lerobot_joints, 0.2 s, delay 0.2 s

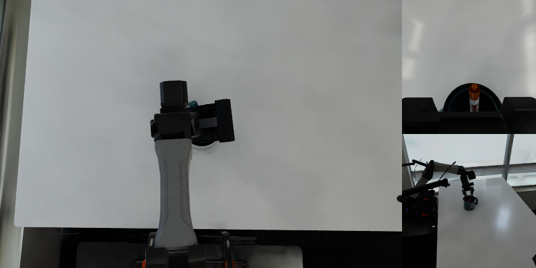R joints 2 130 116 -63 31 86, 496 -33 90, 21 -51 -83, -98 -10 -19, 37. Camera 325 -28 915, 17 -1 -98, -3 -100 1
{"j1.pos": 2.0, "j2.pos": 130.1, "j3.pos": 115.7, "j4.pos": -62.6, "j5.pos": 31.1, "j6.pos": 86.0, "grip.pos": 49}

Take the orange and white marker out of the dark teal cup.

{"j1.pos": 1.3, "j2.pos": 130.7, "j3.pos": 113.1, "j4.pos": -61.7, "j5.pos": 30.5, "j6.pos": 85.3, "grip.pos": 50}
